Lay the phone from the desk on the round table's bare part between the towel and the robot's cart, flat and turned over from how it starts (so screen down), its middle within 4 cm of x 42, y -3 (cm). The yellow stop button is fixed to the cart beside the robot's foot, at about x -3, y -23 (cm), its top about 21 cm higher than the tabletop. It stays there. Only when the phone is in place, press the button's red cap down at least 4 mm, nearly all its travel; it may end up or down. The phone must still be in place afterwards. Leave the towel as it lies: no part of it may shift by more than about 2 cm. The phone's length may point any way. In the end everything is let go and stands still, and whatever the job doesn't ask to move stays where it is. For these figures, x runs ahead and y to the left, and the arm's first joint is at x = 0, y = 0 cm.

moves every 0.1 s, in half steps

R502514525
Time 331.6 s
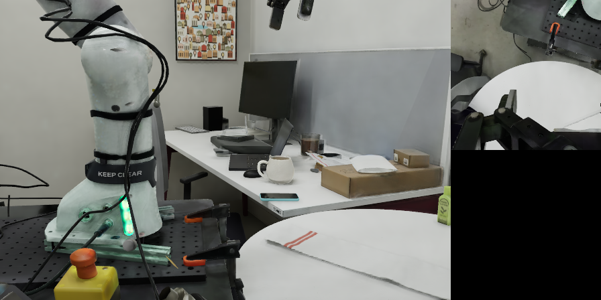C512 R525488437479596481461510592088e420422450

R504528550
R507542575499500498500
R509552590
R510556594500502493500
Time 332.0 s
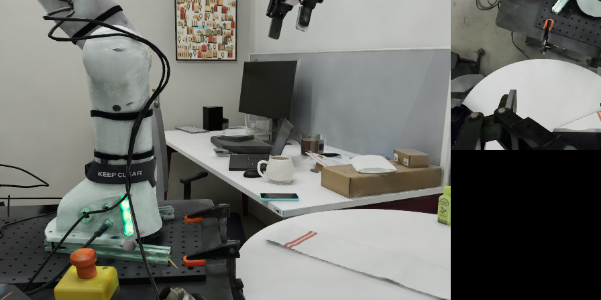C512 R526492447479595479460511591088e421422451

R506544570500504493500
R505544569500504493500
R505546573501504490500
R508550584501504490500
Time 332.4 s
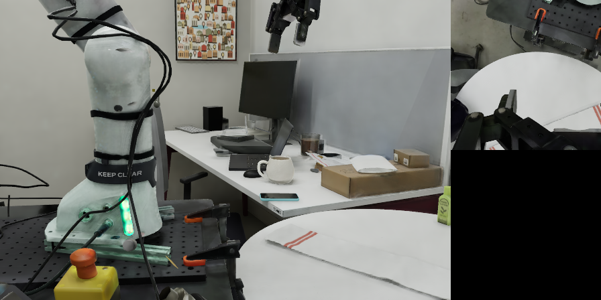C512 R527498457481596478460513591088e422421451

R504542567501502490500
R505544569499502491500
R505548573499504488500
R505552583499504488500
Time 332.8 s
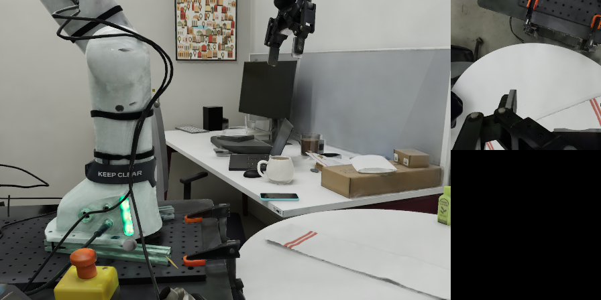C512 R528504467486596476461516590088e423421452

R502544568501504490500
R502546568499504488500
R504548572499504488500
R504552582498504487500
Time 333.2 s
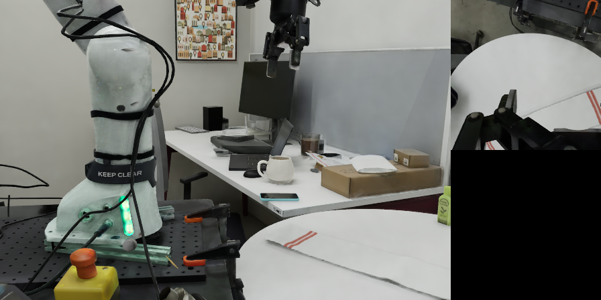C512 R529510477491596474462520590088e425420453

R501544567498502489500
R500546569498502489500
R503548573499504488500
R504554582498504487500
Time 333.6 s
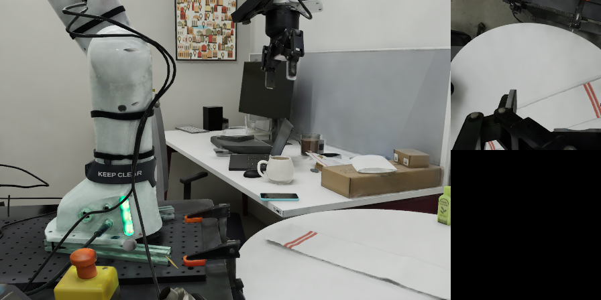C512 R529516487496596472463525589088e428419455

R500544565501504490500
R499548568501504490500
R502548571499504488500
R502554578498502487500
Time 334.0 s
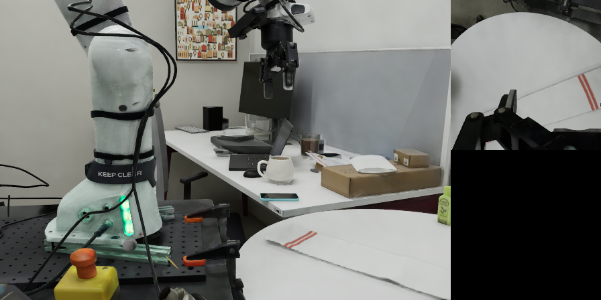C512 R530522498501596471465528589088e432418457

R500544562498502489500
R503546563496502491500
R509546564495502489500
R512550576496502486500
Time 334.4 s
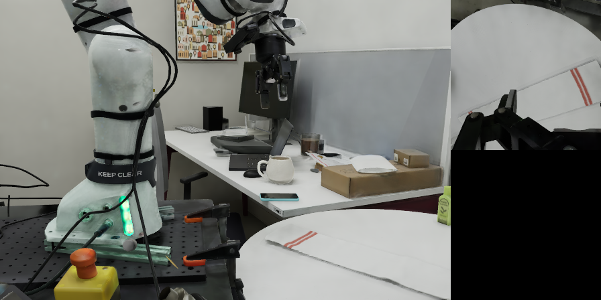C512 R529529507505595469466531589088e438418461

R510540563496502491500
R511542567497502492500
R513544573497502492500
R514548582499500491500
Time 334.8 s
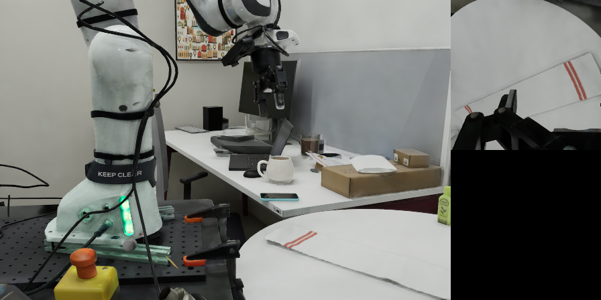C512 R529535516510594467468534588088e446417464

R511540567498500494500
R510544570500502493500
R513546573502502489500
R512552583503500486500
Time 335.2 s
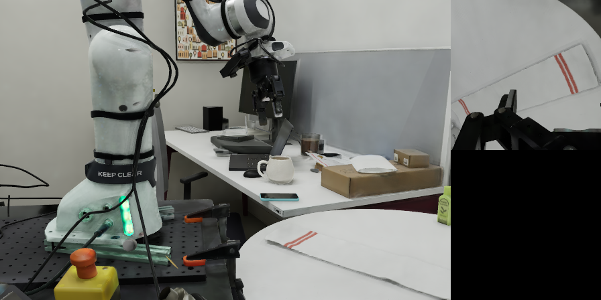C512 R530542526514593466469536588088e456418468

R507544568503500491500
R504546572505500489500
R508548577507500486500
R509552585509500482500
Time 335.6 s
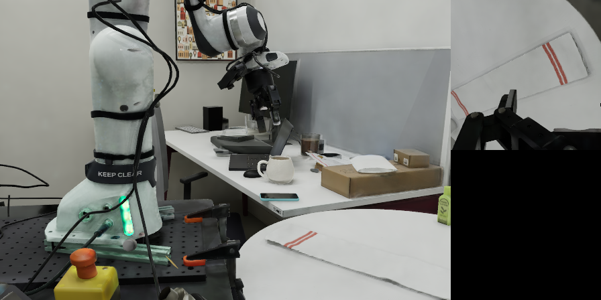C512 R530548536520593468470537588088e466420472

R503544570507500486500
R502546571510500486500
R505548576512500485500
R505554583512500482500
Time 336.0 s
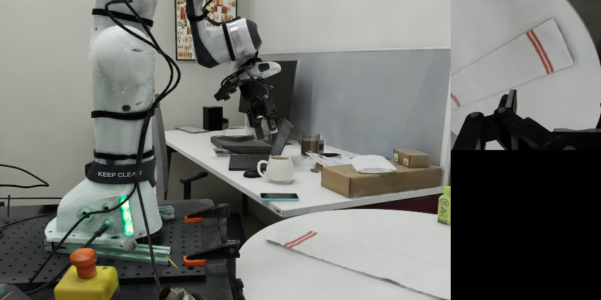C512 R530555546528592472472536589088e474423476

R504544567510500486500
R503550570513500487500
R508552574513500484500
R508556581515500483500
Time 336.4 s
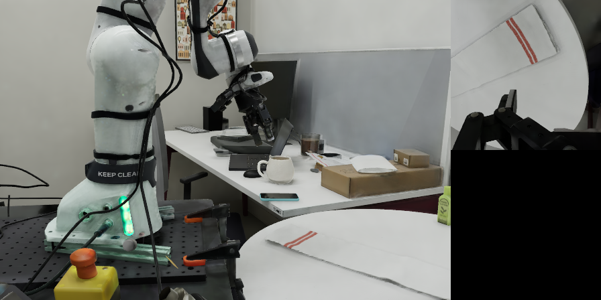C512 R530562556536591477474533591088e481428481

R505546566513502487500
R504550567513502487500
R507552572516502484500
R507556582518500481500
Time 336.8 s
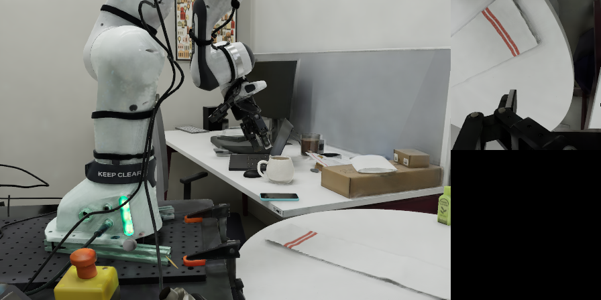C512 R530569565543589483477529593088e486433488

R505548566514500486500
R502552568514500486500
R505552573517502486500
R505558580518502483500
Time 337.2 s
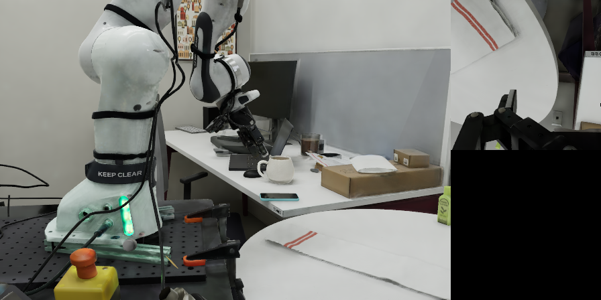C512 R529576575550586489479524595088e489439495

R504548564516500487500
R502552568516502487500
R504554572516502484500
R505558580518502483500
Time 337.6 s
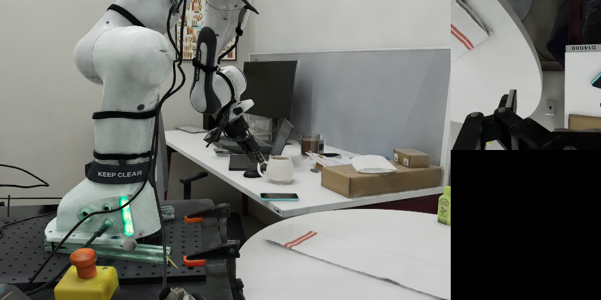C512 R529583584555583496480518596088e491446502

R504548564514502486500
R503552565514502486500
R505552569513504484500
R508556577514504481500
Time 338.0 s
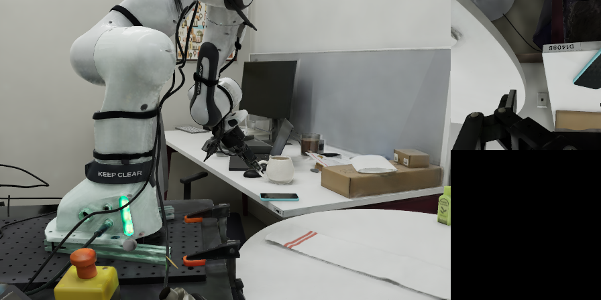C512 R528590594560580502482512598088e491454510

R508546562511504483500
R506550563511504483500
R507552568511506481500
R507556575513506479500
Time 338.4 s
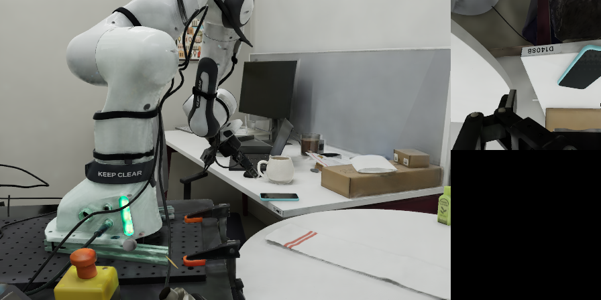C512 R527597602564576505484508598088e490463516

R508546562509504482500
R506552563509504482500
R507552565509504482500
R508550567509504482500
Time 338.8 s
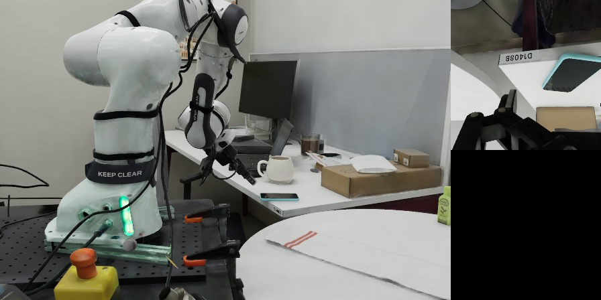C512 R526605612570571508486503599088e486474523

R508548562508504483500
R508534545506504487500
R508528538504502488500
R509520532503502491500
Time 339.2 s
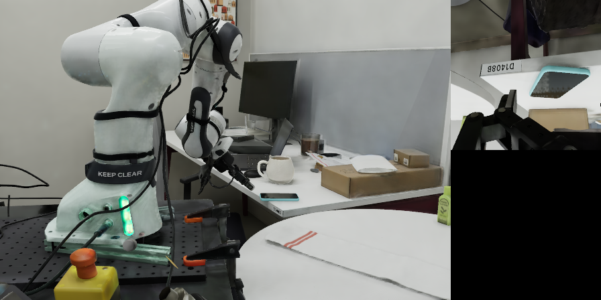C512 R526611618573568508487501599088e483484528

R510518529503502491500
R509516528502502489500
R508514523502500489500
R506514520501500490500
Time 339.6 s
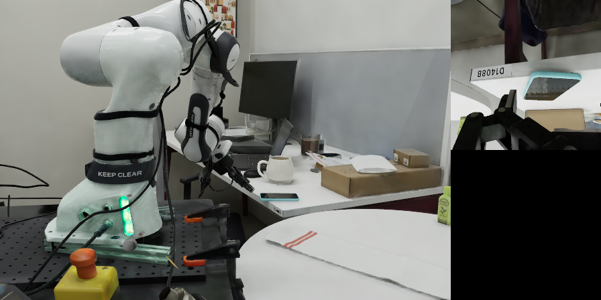C512 R526613622574566509488500599088e482489529

R505512518501500490500
R507510517501500490500
R508508516501500490500
R508506512500500493500
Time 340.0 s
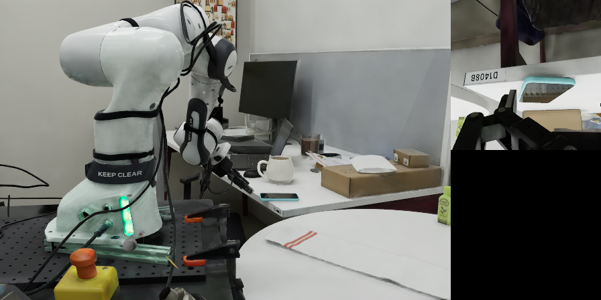C512 R525615624575565509488499599088e480493530

R507502507500500493500
R507498503498500494500
R508496502498500494500
R507496500498500494500
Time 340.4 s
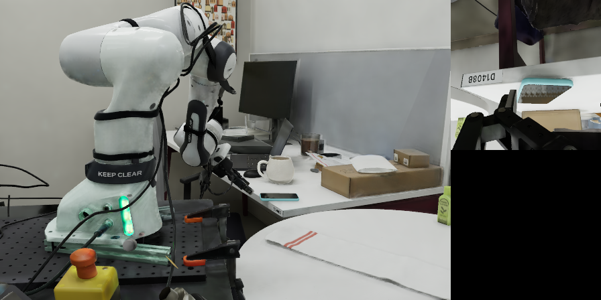C512 R526616625576565509489499599088e480494530

R506496498498500494500
R504498499
hold
hold
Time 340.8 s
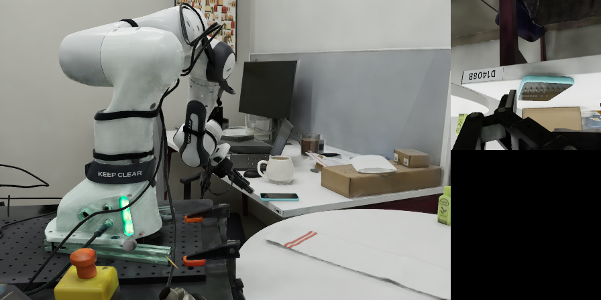C512 R526615625577563509489500599088e479495531

hold
hold
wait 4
R513502498499506498500
R528504498501514497500
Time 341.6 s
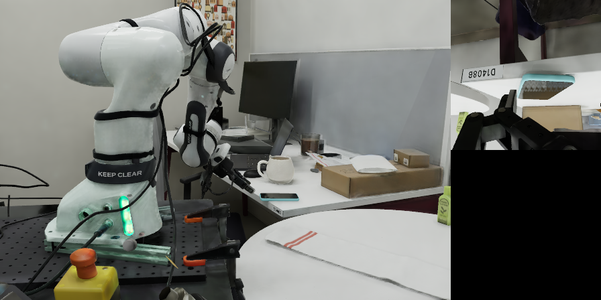C512 R528615625578562508490500599088e479496531

R539514498499520496500
R542524498501522497500
R535530498499522498500
R529532500498516501500
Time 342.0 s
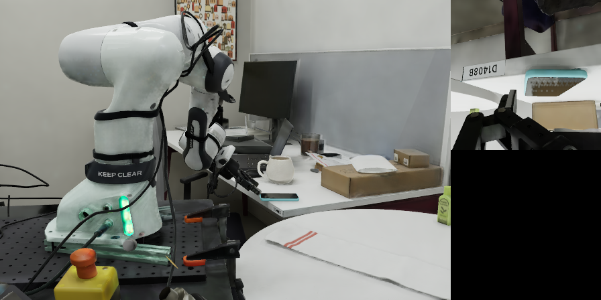C512 R534616624581559502498499600088e478502531

R522530500497510502500
R517526501498506504500
R514520500498504504500
R512518499
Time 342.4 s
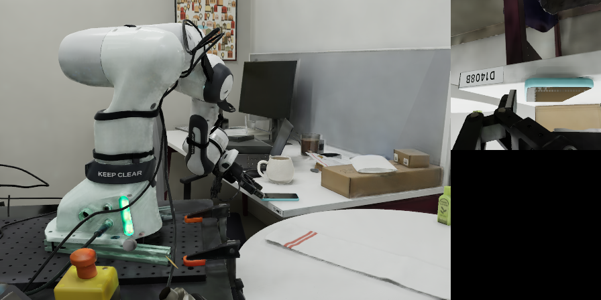C512 R537619624581558500500499600088e478508530

R512518499
R509516499498502504500
R506516498499502506500
R504516499499502506500
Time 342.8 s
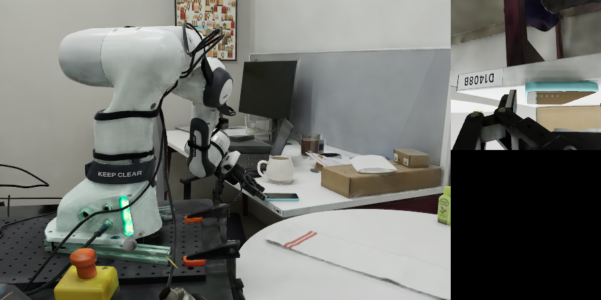C512 R539621624582558500501499600088e478510530

R503512501499502506500
R500510500497502507500
R498508501497500507500
R496508501497500507500
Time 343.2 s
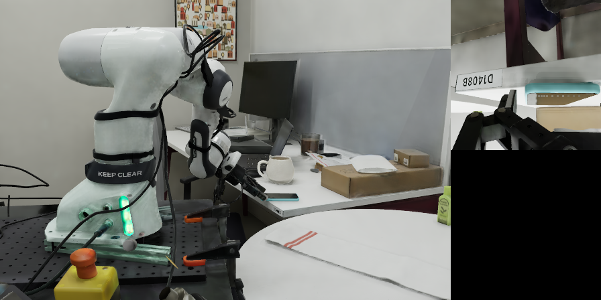C512 R540621624582558499501500600088e478512530

R494508499499502506500
R494508499499502506500
R496508501
R497506502
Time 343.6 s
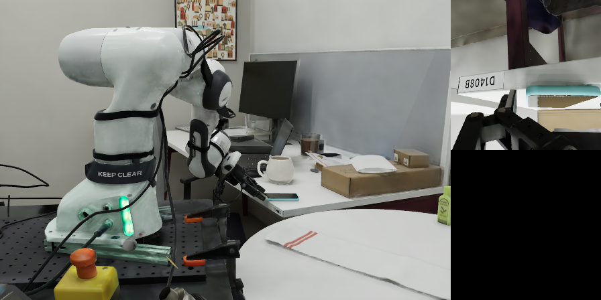C512 R539622624581559498502500600088e477512530

R499504503
hold
hold
hold
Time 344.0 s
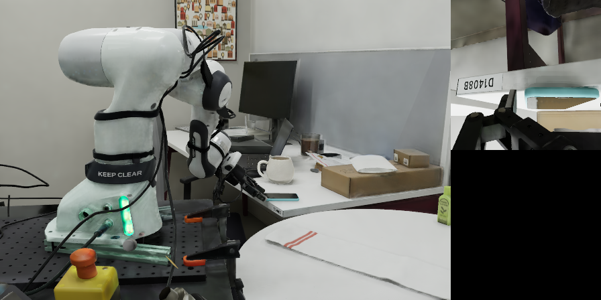C512 R539622624580560498502500600088e477513530

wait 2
R502500499
R506500498
R506500498501500502460
R504500499501500502460
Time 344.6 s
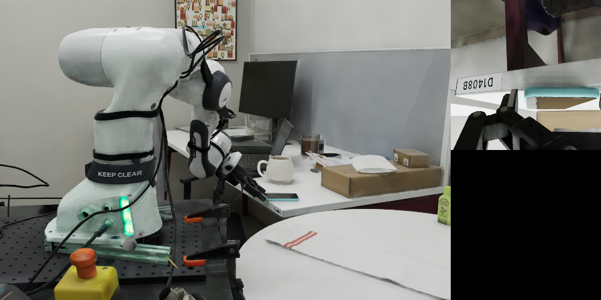C512 R540622625580560499502500600080e477513530

R503500498501500502460
R501504494498500501460
R502504492498500501460
R501504494498500501460
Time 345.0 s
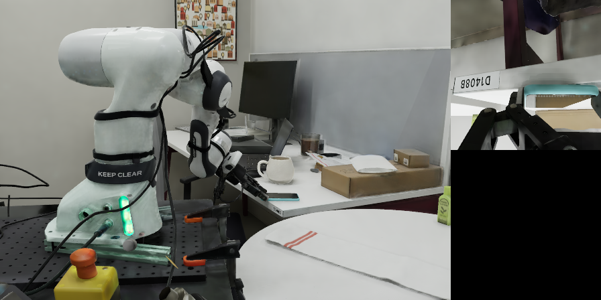C512 R540622625580560499501500600072e477512530

R501504494498500501460
R501504494
R501504494
R501504494
R501504494
R500490493
R502476492
R501444487
R499412481
R498382468496498512490
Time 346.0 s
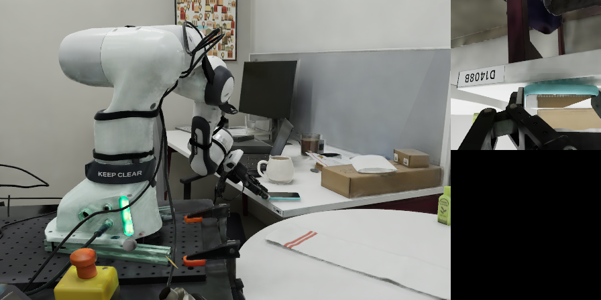C512 R541619624580561498501501600072e480507529

R496360455494496523490
R496358433490492535490
R493364413487488542490
R490384398487488545490
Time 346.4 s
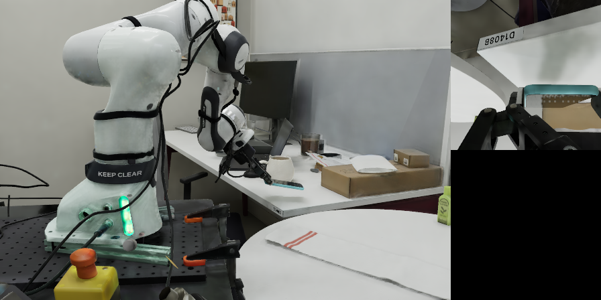C512 R543605618567574497499505600072e489486524

R485400390486486543490
R480422408489488534490
R476430410489488531490
R475434411489488531490
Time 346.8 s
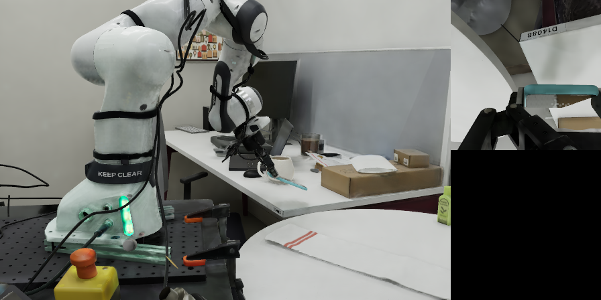C512 R544597604550586495493510599072e499470513

R477440422490490528490
R484438417490490528490
R487438415490488528490
R488440417492488527490
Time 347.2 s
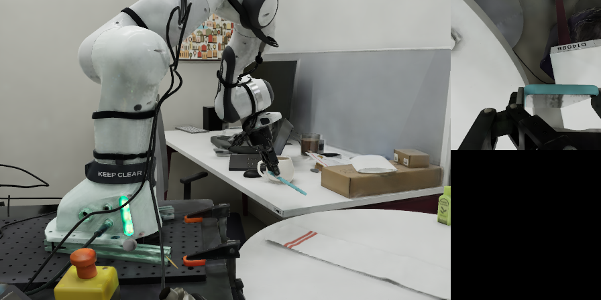C512 R543593591535593491487514598072e504462504

R490442413492490527490
R491444410492490527490
R491446410492490527490
R491448407492488527490
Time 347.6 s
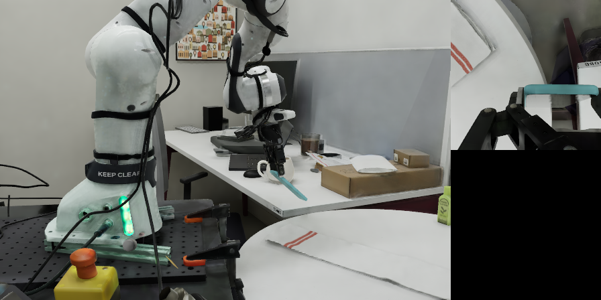C512 R543590578519597487481516597072e508456493

R493450406492488527490
R494452403492488527490
R491454429492492517490
R492456426491492516490
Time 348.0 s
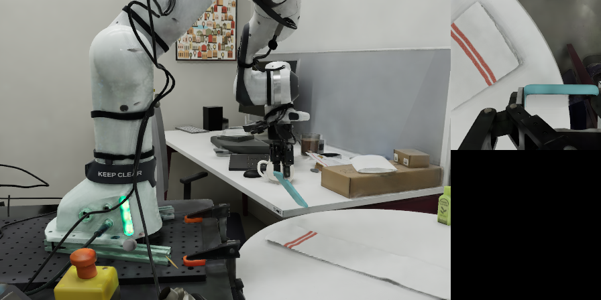C512 R543589565504599486475514596072e511452484

R491456422488490518490
R491456410487490521490
R496456428488492515490
R498458425489492517490
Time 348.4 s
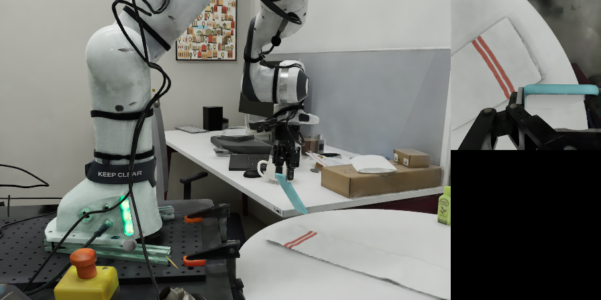C512 R543588555494598483471514595072e512451478

R496458418488492518490
R497458408487490521490
R498460429490492514490
R499460426491492516490
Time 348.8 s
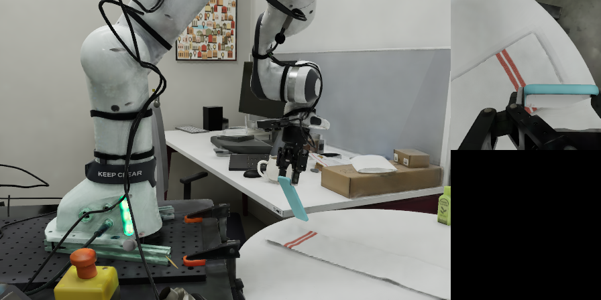C512 R543587541482596479466514593072e513449471

R496462421488490518490
R496462411487490521490
R500462431488492515490
R502462427490492514490
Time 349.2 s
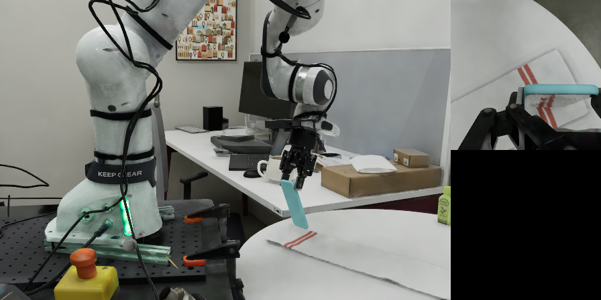C512 R544587530472593475462513592072e514449466

R500464421489490517490
R500464409487490521490
R501466430488492515490
R505470425490492514490
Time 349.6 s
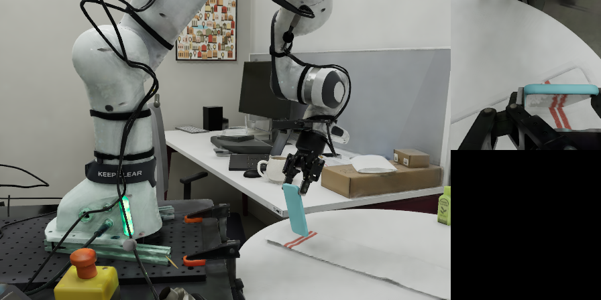C512 R543586518463589472458511590072e515449462

R506472422489492517490
R505472410487492521490
R507472431488494515490
R511474430489494517490
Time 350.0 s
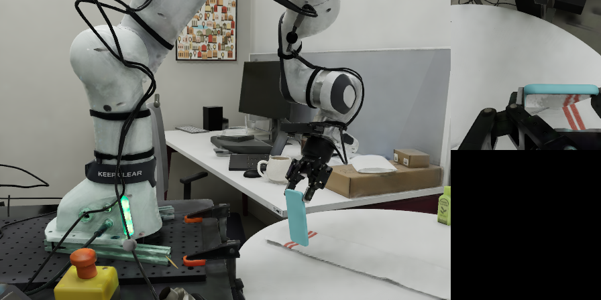C512 R543586506456584468455510589072e516450459

R512474427489492517490
R512476417490492521490
R514478438491494516490
R515482435491494518490
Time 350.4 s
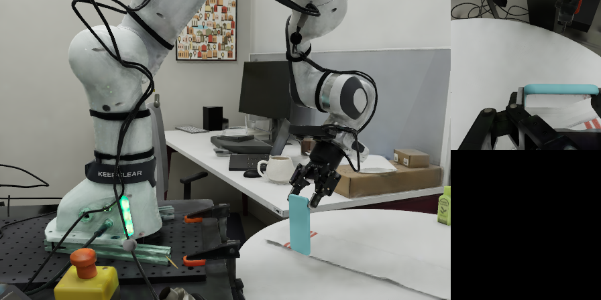C512 R543586493449578464452509587072e516450456

R514484431491494518490
R515486421488492522490
R515486440491494518490
R517490436491494518490
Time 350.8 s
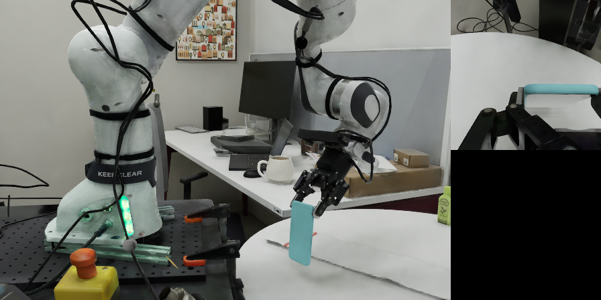C512 R543587482442572461449506586072e518453453

R520492429491492518490
R521492416487490521490
R522492432488492515490
R523494427488492515490
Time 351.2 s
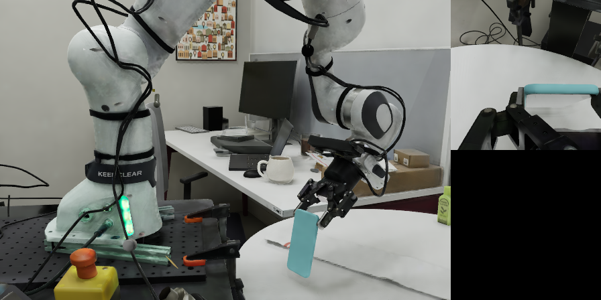C512 R543588471436565459448502585072e520456451

R523496427487490516490
R524494424488488518490
R525494428487490516490
R524490453488492511490
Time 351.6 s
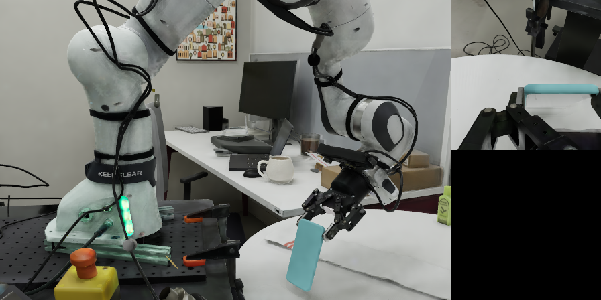C512 R543590461432559457446499584072e522460450

R524490460489492509490
R523488466490490507490
R523486463490490507490
R523486466490492507490
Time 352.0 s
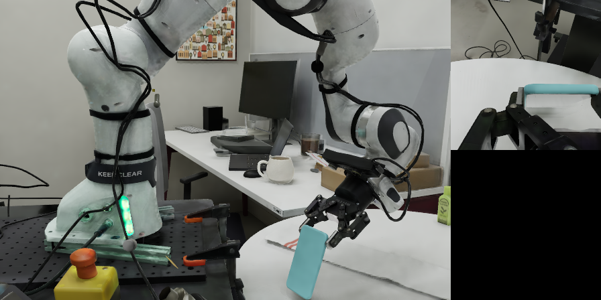C512 R544592456430556455445498584072e524463449

R522484468489492505490
R522484471489492505490
R522484471489492505490
R522484471489492505490
